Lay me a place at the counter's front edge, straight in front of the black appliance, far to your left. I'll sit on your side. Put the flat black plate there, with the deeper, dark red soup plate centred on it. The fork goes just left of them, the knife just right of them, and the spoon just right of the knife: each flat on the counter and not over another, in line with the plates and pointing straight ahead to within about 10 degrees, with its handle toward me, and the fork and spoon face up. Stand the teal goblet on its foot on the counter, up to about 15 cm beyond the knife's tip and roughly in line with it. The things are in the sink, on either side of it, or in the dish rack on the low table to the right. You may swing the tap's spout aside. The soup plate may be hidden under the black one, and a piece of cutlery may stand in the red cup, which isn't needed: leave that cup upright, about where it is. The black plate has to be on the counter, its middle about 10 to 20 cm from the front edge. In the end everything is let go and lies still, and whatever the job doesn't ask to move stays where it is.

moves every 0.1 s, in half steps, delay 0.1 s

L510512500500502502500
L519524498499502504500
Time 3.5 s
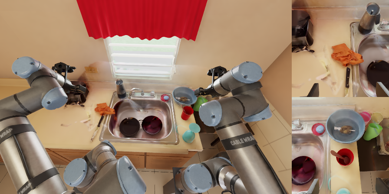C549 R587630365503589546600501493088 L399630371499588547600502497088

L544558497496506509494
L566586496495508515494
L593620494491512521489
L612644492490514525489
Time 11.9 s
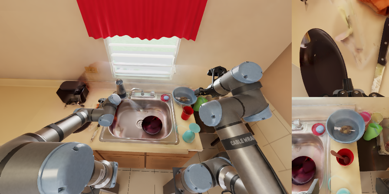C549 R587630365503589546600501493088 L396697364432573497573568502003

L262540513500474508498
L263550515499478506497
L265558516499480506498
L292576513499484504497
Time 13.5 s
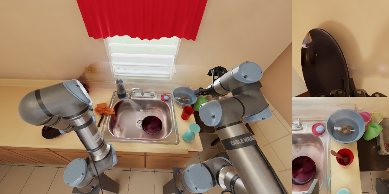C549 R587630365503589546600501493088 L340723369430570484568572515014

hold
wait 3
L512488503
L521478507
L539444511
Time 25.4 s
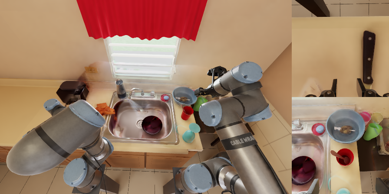C549 R587630365503589546600501493088 L369717354502600500400502504034

L718536560500500492500
L726522562499500494500
L728510563499500494500
L730494563
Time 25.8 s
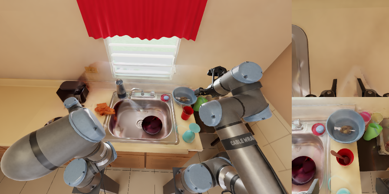C549 R587630365503589546600501493088 L394721362506600500400506504034

L729480565499500494500
L729472565499500494500
L729468565500500492500
L732482564499500487500
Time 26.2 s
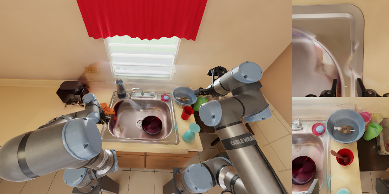C549 R587630365503589546600501493088 L422720370508600500400508504034

L732494564500500484500
L730522561499500475500
L728546561499500467500
L715576554499500459500
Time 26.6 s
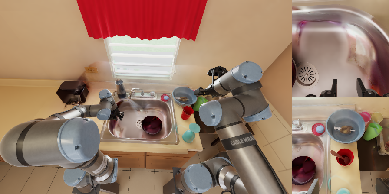C549 R587630365503589546600501493088 L449719378515599499401515504034

L704600549498500452500
L675610541498500452500
L648612533498500454500
L611594525498500463500
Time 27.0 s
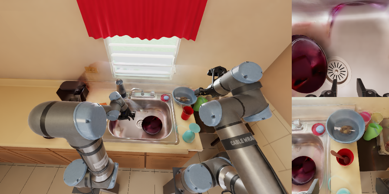C549 R587630365503589546600501493088 L476732385535594499406535503034

L582576518498500471500
L551550511498500481500
L531530507501500488500
L516516503499500494500
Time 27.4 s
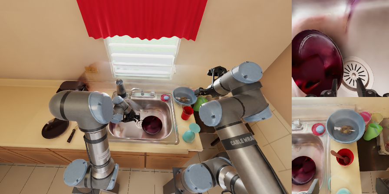C549 R587630365503589546600501493088 L485740387545590498411545503034

L508508502
L504504501
hold
hold
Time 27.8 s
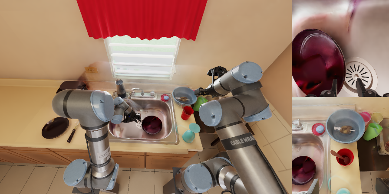C549 R587630365503589546600501493088 L486741387546589498411546503034

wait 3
L508516500
L515532499
L531564499
L543590499
L545590500
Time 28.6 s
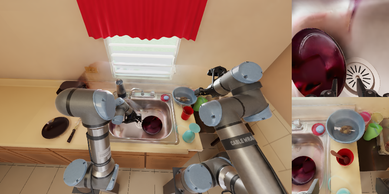C549 R587630365503589546600501493088 L488745387547588498412547503034

L541582499
L529558498500500498467
L519536498500500498467
L509520498500500498467
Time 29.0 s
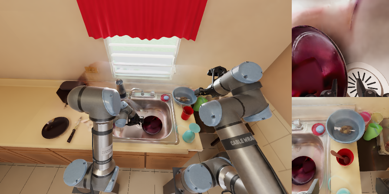C549 R587630365503589546600501493088 L493755387547588498412547503034

L504510499
L502506498500500500477
L500502500500500500493
L500484498500500500495
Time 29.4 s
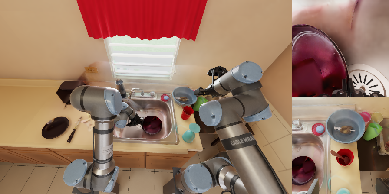C549 R587630365503589546600501493088 L494756387547588498412547503005

L498466498500500502495
L498432498500500502495
L498400500
L498400500
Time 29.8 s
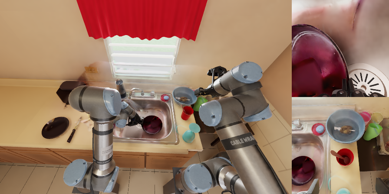C549 R587630365503589546600501493088 L494752387547588498412547503006

L498406500
L498432500
L500456500
L500474500
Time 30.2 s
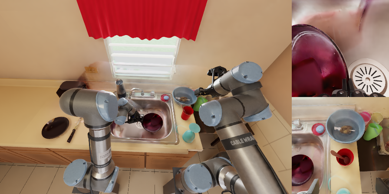C549 R587630365503589546600501493088 L494743387547588498412547503006

L500484500
L498490502
L498492502
L498494502
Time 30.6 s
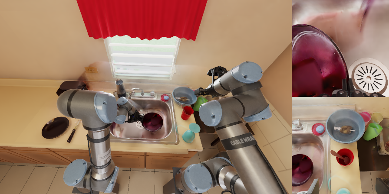C549 R587630365503589546600501493088 L494741387547588498412547503006

L498496502
hold
hold
hold
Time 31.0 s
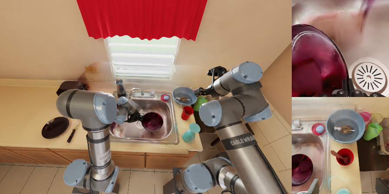C549 R587630365503589546600501493088 L494740387547588498412547503006

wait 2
R510510508500492498500 L487494493
R521522515499486496500 L474488488
R550552536498466491495 L434470473
R576578554494450489495 L400454460
R602606574493432484490 L363436445
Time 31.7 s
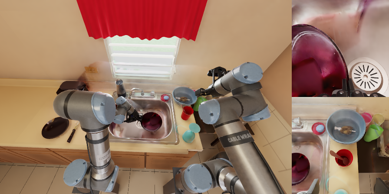C549 R589633367501589546600499499088 L490739386546589498412546503006

R624626587492418480490 L337422433
R640640597493408478488 L317416429
R648650600493402478491 L307412427
R654654602493400478489 L299414429
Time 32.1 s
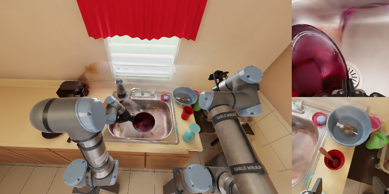C549 R602647377494591542595492531079 L471730379546589498412546503006

R655652604495400478491 L294416432
R655654604493400478489 L291420437
R655654604493400478491 L287424443
R655656604493398476488 L286428449
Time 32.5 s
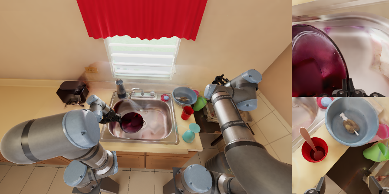C549 R620665390487593535573485567070 L446719372546589498411546503006

R655656604493398476490 L282430456
R655656604493398476488 L279434463500498502495
R655656604493398478490 L275436471
R655658604491398477489 L274442477
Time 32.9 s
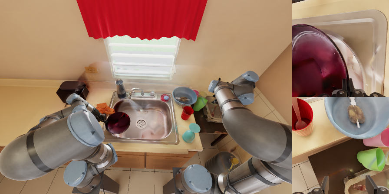C549 R639683403484595525537482591060 L420711367546589498411546503006

R656658602491400477491 L271444480
R656658602491400475489 L270452482
R656658602491400475491 L268456484
R656658602491398475489 L268464486
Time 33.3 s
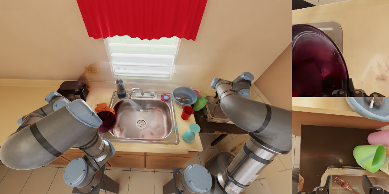C549 R657701415485598515494484599051 L392704365545589499411545502005

R655658604491398475490 L265472487500500500495
R654656602491400477489 L264480491
R652654601491400477491 L264488493
R638640590492410480490 L264496495
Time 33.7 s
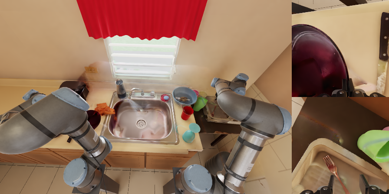C549 R676720428491599506453490588042 L364700364545589499411545502005

R624626581492420482493 L264504495500498502495
R597600562493436484494 L263512497
R576578547494452489500 L263518499
R549552529498468491500 L267524500
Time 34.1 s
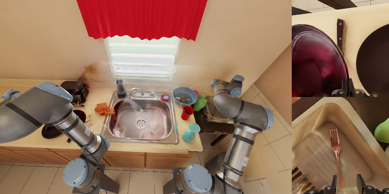C549 R690735438497600501425497567034 L335700364545590499410545502005

R531532517499482496500 L270528500
R517518508498490498500 L299548501
R509510504 L328566501
R506506501 L379582500
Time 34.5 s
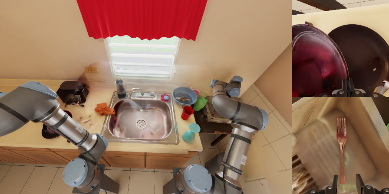C549 R695739441500600500419500559032 L308703364544590499410544501005

R504504501 L420592499
L455584500
L475570501
L488550499
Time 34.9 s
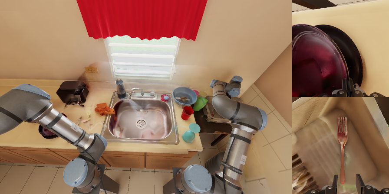C549 R695740442500600500418500558032 L296713364544590499410544501005

L496532499
L500520498500500498516
L502512498500500498516
L502508500500500498516
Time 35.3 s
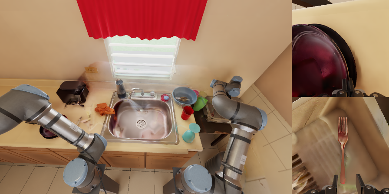C549 R696740442500600500418500558032 L295717364544590499410544501005

L502506500500500500516
L502506500500500500510
L502504500
hold
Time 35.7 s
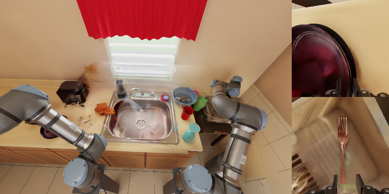C549 R696740441500600499419500558032 L295718364544590500410544502021

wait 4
R498514498
R495530493
R491576484
R489616477502500500500
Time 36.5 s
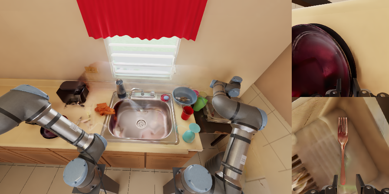C549 R695742441500600500419500558032 L295718364544590500410544502021

R486648470
R483672466502500500500
R486660470
R489644477
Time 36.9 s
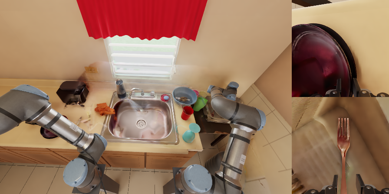C549 R694759438500600501419500558032 L296718364544590500410544502021

R493614484
R496588489
R497560493
R499540494
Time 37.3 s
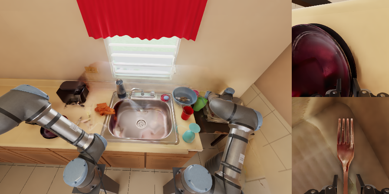C549 R693771437500600502419499558032 L295718364544590500410544502021

R499526496500500500468
R499518496500500500468
R499512496500500500468
R499510496
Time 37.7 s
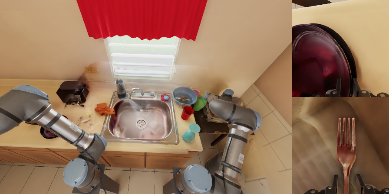C549 R693774436500600502419499558023 L295718364544590500410544502021

R498506498500498500477
R500504498500498500491
R500486500500500500492
R502470500500500500492
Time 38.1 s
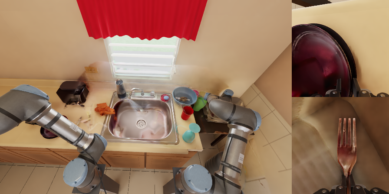C549 R693774436501600502418499558008 L295718364544590500410544502021

R503432503498500500492
R509394506
R512366513
R515352516
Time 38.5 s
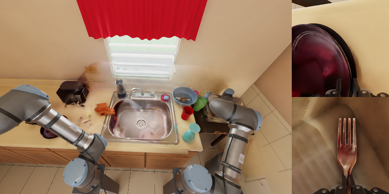C549 R693769436500600501418499558008 L295718364544590500410544502021

R513370513
R510390510
R507422508
R505448505
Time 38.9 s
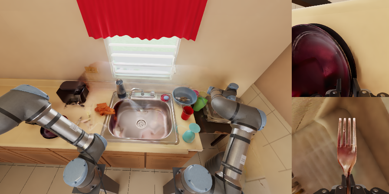C549 R694754437500600501418500558008 L295718364544590500410544502021

R503466505
R503476505
R503482503
R502490502
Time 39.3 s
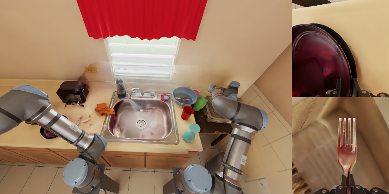C549 R695750438500600501418500558008 L295718364544590500410544502021

R502496502
hold
R500504500
R500506500
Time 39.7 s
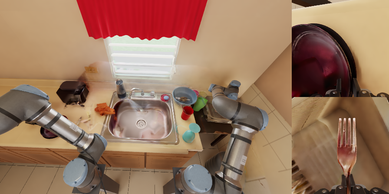C549 R695749438501600501418500558008 L295718364544590500410544502021

R498506498
R498506498
R498506498
R498506498
R498506498
R500504500
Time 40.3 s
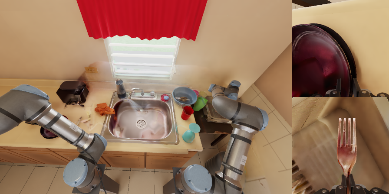C549 R695749438501600501418500558008 L295718364544590500410544502021

hold
hold
hold
hold
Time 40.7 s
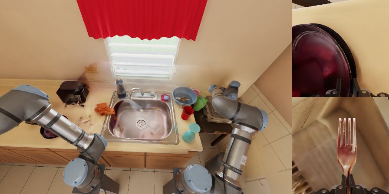C549 R695750438501600501418500558008 L295718364544590500410544502021

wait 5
R488490491500498500492
R477478485500494500492
R448450466500486500492
R423422452502480500492
R392394433502472500492
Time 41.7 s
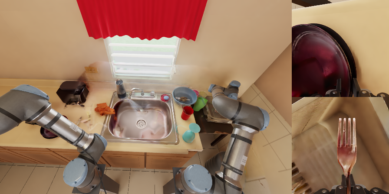C549 R693747436501600501417500556008 L295718364544590500410544502021

R373374419502466500492
R356362409500462500492
R350354401500460500492
R344352398500460500492
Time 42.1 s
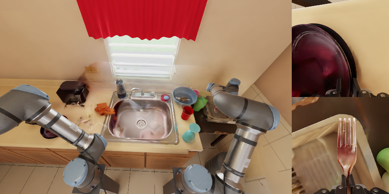C549 R679733427500600501411499545008 L295718364544590500410544502021

R344352398500460500492
R343352396500460500492
R343352396500458500492
R341352395500458500492
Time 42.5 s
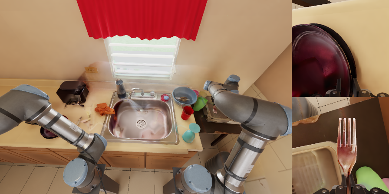C549 R660716415500600501404499529008 L295718364544590500410544502021

R338354397500458500492
R332362399500454498492
R325368404500452498493
R315382410500448498492
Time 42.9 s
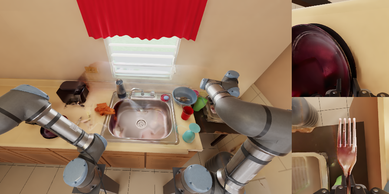C549 R641698403500600501401500512008 L295718364544590500410544502021

R306394416500444500492
R296412424500440500492
R288426433500436500492
R279446443500432500492 L492484500
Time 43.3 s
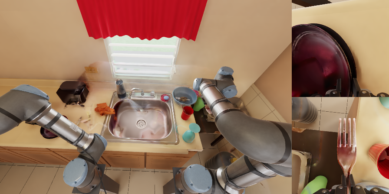C549 R618685394500600501401500489008 L295718364544590500410544502021

R273460452500428500492 L485470501
R269478461500426500493 L473424500
R265488469500424498492 L465386500
R264498472500424498492 L480358496495492497500
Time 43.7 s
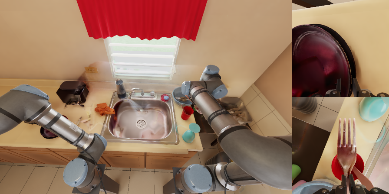C549 R591679388499600501408500461008 L294714364545590500410545501021

R264502476500424498492 L500342492491484496500
R263504478500422498492 L545364483479464491506
R263506478500422500492 L586388474468446487506
R263506478500422500492 L626414466457426482511
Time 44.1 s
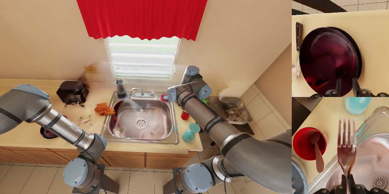C549 R562679386500600501425500434008 L294698363546589499412546494021

R263506478500422500492 L658432461447410478511
R263508480500424500492 L683442459442400475512
R262506482500424500492 L700446458441396473510
R262506484500428500492 L715446462439394472511
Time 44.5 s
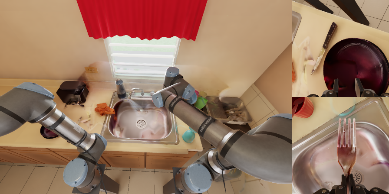C549 R534680384499600501450500413008 L311688359554584499425548455031

R259504486500430498493 L725446464441396473509
R259504490500432498492 L732446471442402475508
R258504492500436498492 L734446478446408476506
R259504496500438500492 L736446489451416479500
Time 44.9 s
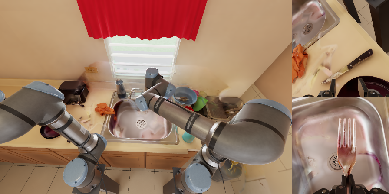C549 R502680382500600501481500402008 L341681354563577505462537415041

R261504498500442500492 L738448499455422480500
R260502502500446500492 L735450519459428481500
R259502504500450500492 L734452535461432481500
R263502505500454500492 L724456564463436484500
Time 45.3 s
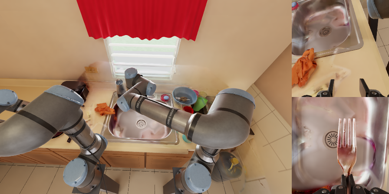C549 R477681383500600500502500400008 L366675354566574512491523403042

R267502508500456500492 L712460586465440484500
R289502509500462500492 L682468602469448485500
R310502507500466500492 L652474609474454488500
R351500506500474500492 L614480595480466489500
